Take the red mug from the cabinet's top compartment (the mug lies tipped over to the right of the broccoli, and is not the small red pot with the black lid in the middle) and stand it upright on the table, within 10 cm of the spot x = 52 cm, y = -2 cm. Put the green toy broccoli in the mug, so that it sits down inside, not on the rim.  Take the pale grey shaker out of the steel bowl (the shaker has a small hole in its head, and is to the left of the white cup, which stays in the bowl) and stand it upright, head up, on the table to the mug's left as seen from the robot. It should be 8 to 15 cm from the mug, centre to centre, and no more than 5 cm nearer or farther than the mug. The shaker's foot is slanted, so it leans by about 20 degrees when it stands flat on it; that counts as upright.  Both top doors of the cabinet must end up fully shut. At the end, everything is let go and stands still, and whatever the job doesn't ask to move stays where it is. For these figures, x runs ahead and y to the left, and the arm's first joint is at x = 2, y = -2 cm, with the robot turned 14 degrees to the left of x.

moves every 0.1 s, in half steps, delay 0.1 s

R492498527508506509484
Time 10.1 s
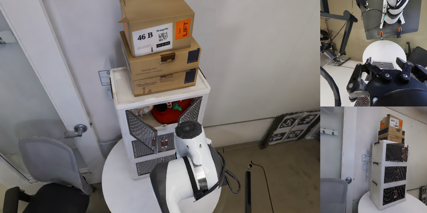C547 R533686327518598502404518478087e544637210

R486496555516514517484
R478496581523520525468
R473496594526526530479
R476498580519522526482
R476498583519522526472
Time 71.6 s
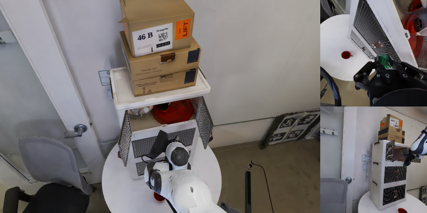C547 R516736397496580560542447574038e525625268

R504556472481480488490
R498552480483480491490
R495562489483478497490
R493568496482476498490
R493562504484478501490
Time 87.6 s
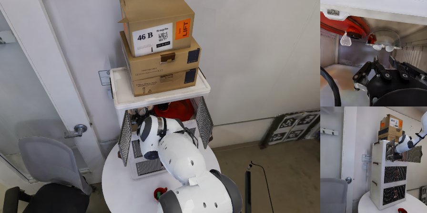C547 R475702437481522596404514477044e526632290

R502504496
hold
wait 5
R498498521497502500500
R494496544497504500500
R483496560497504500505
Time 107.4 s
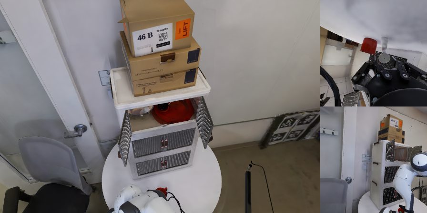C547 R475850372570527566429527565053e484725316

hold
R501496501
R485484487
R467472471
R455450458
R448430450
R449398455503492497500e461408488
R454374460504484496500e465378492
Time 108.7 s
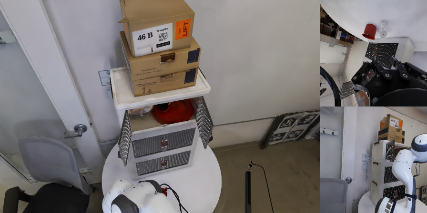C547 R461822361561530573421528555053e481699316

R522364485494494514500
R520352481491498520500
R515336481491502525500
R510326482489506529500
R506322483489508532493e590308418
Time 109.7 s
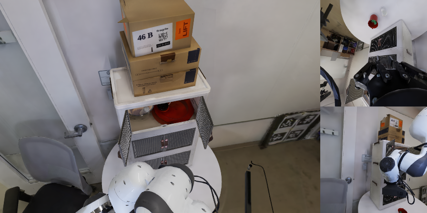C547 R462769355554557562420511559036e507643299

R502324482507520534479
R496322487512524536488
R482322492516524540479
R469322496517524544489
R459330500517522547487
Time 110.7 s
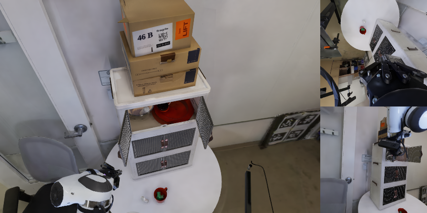C547 R455714352536576554448469579001e519625244

R452370537500512555500
R458374543498512557500
R466380554497512555500
R474382563495512556500
R502406561496510545500
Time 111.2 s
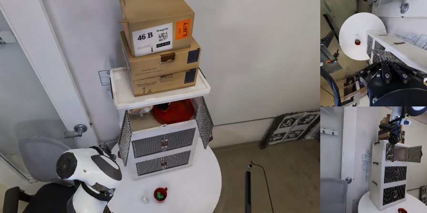C547 R451693360514584552469454583001e523625238

R529430555496506534500
R534454539498504524500
R544470530498500516500
R553482521501498510500
R566488520501496507500
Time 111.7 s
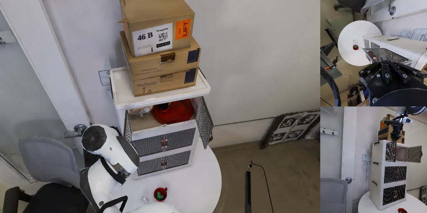C547 R460683370503587550481451585001e526625238

R551490513503496506500
R552490517503494506500
R554490523505494506500
R563490532505492506500
R549490526505494506500
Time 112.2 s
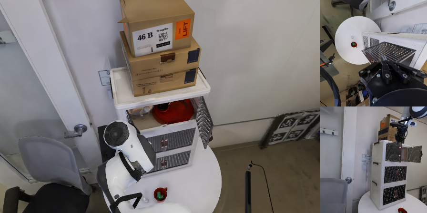C547 R474683375502586551481450584001e529625236

R547490533505494506500
R546490540508492506500
R552488550510492505500
R540490542510492505500
R535490555511492503500
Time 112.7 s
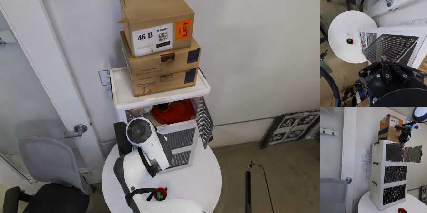C547 R486683382499583555479446581001e531625236

R531490567514490503500
R534492583517490503500
R526496572513492505500
R522498581514490503500
R514496591516488502500
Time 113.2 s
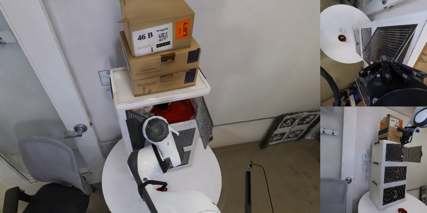C547 R495682392495578562476439575001e533624239

R507494587516488502500
R502496589514488503500
R493494586511490503500
R486490576508492503500
R481490570507492504500
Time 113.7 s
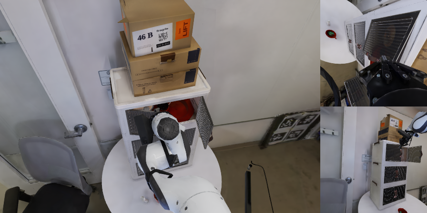C547 R499683403492572569472432568001e533623247

R477490563504492504500
R477490557504494504500
R479490550504494504500
R479490547504496504500
R480490546503496503500
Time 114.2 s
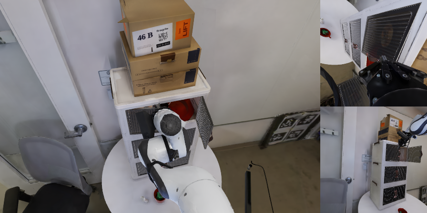C547 R499683410489570570471430565001e533623254

R480490546
R480490546503496503500
R480490543503496503500
R479492536503496503500
R479492531
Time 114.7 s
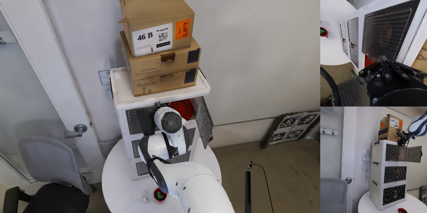C547 R499683413489569571471429564001e532623257

R479492528
R479490525
R481490523
R484492521
R488496517
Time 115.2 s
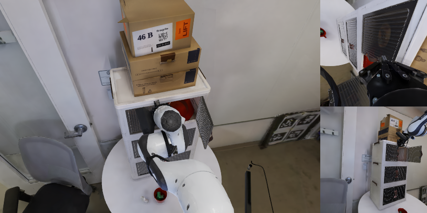C547 R498682415487569572471428563001e532623259

R495500510
R497500506
R497500506
R497500506
R497500506
R497500506
R497500506
R497500506
R497500506
R497500506
R497500506
R511494479496498498500
R524486453492498497500
R530484441490498498500
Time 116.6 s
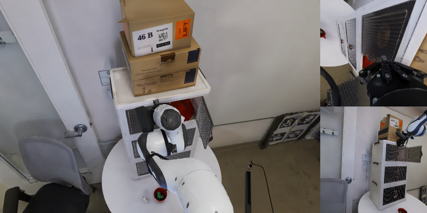C547 R497682416487569571470429563000e532623259

R541480418486498497500
R547478398483496497500
R553480384483494497500
R541488398486496497500
R546492397486494497500
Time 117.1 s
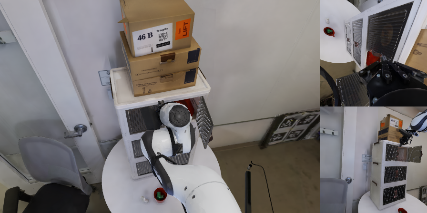C547 R504678407487574566468434568000e536623251

R547496395486492497500
R556498390483492497500
R545498408487494498500
R549498407487492498500
R554500405484488498500
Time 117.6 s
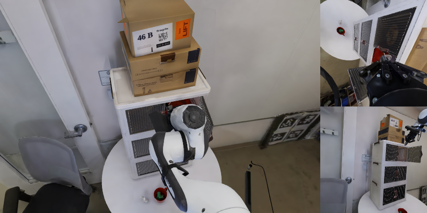C547 R513675395486579560464439571000e541625239

R562502400483486497500
R551502417487490498500
R556502422489490500500
R562504425489488500500
R574506424487488498500e519522444
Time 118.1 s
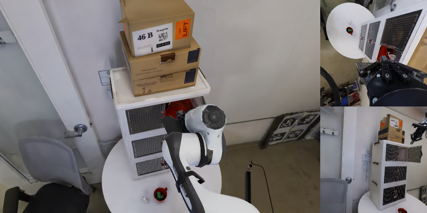C547 R524673384484583553458445572000e545628231

R557506438490490498500e511518454
R563502444492492500500
R572502451493492498500
R588504453492494497500
R600502461493494498500
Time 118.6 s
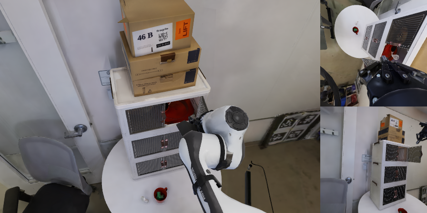C547 R535673378480585549453448571000e549630226

R604502465493496498500
R597502469493496498500
R596504476493496498500
R597506483493496498500
R589508490494496497500
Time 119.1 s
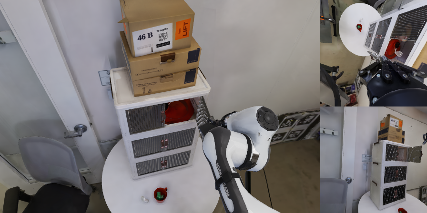C547 R554673375478586547450449570000e552631226

R588512505494496497500
R583516518493496498500
R569516520493496498500
R554522540493496498500
R542526556493494498500
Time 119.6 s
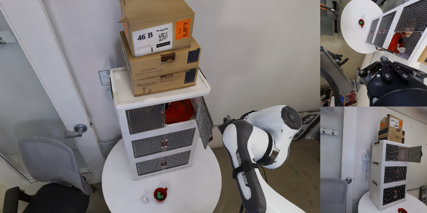C547 R570674378478586546448449569000e553629231

R528524553494496500500
R509528563496496498500
R492530571497494497500
R488526558
R466522543
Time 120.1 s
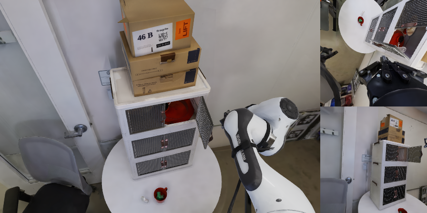C547 R572678389476586545445450567000e553626243

R447518528
R446512515
R431508505
R421508498500506503500
R410510492501508504500
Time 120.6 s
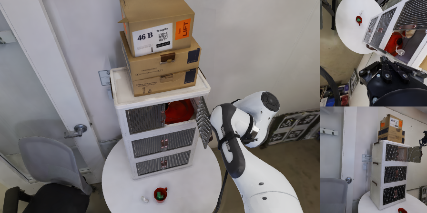C547 R562680396476587544442451565000e550625250

R430512487501506504500
R431510491505508506500
R429506498510512507500
R418504503512514510500
R431504497510510510500
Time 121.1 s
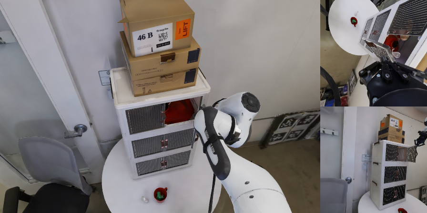C547 R548681400476584548445448565000e548625250

R428506502510510510500
R428504511512512510500
R420504520514514512500
R418506533515516513500
R422510543517516512500
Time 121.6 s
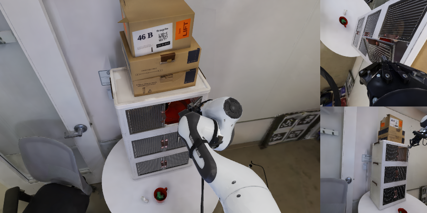C547 R533680406475578557450439562000e547625250

R442512538512514510500
R456514538510514507500
R466512537507512507500
R475506529505512506500
R479504528505510506500
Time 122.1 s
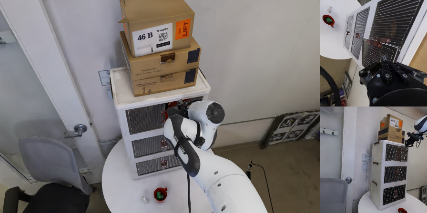C547 R523682414475572565456432559000e543624256

R482500525503508506500
R484500524503508506500
R488500519501506504500
R491500517501506504500
R492500515501506504500
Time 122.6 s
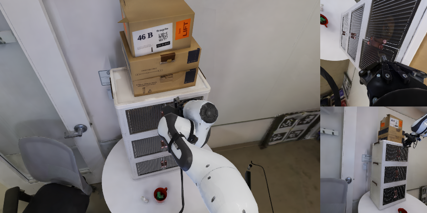C547 R519682419476570568459430558000e541624261

R492500515501506504500
R492500515501506504500
R495500513
R495500510
R495500510
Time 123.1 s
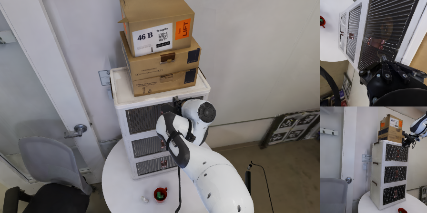C547 R518682421476569568461429558000e539624262

R495500510
R495500510
R495500510
R495500510
R495500510
R495500510
R495500510
R495500510
R495500510
R495500510
R495500510
R503492483497506500520
R511486454493508498520
R514482442493508498517
R518464423490508498540
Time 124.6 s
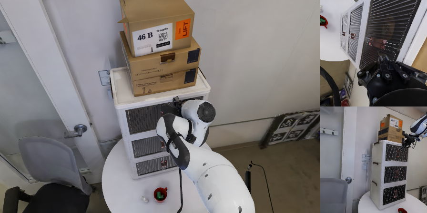C547 R519682420478570568461430560017e540624261

R520462402487508498534
R525468389484508498532
R524474395486508500523
R521480403486506500540
R520488416487506498537
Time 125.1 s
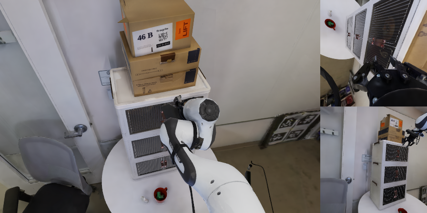C547 R522675409481574565462434564052e543624251

R518492426486506497533
R518496434489508497527
R516498441490508495518
R516500447492508497509
R516502450492506497500
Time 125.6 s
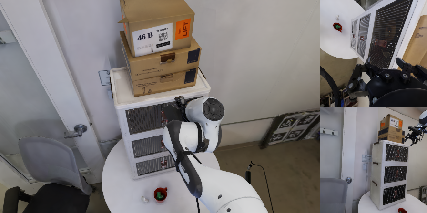C547 R523672402482577561462437568087e545625244

R516502450492506497500
R517502451492506497500
R515502455493508496500
R514504459493508496500
R514506465494506497500
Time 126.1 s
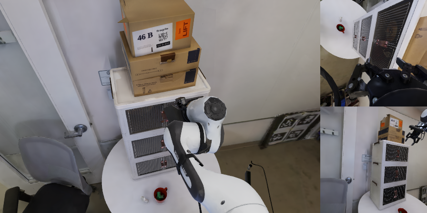C547 R524670399482578559462439569087e545625242

R514508468494506497500
R512508469494506497500
R514508471496506496500
R511506473497506497500
R508504479
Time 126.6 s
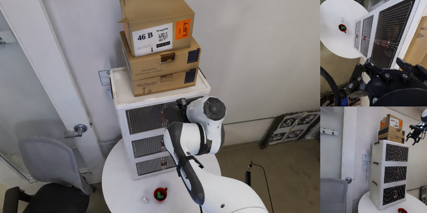C547 R525671397484580558463440571087e545625240

R503504486
R500502494
hold
R498500504
R500500506
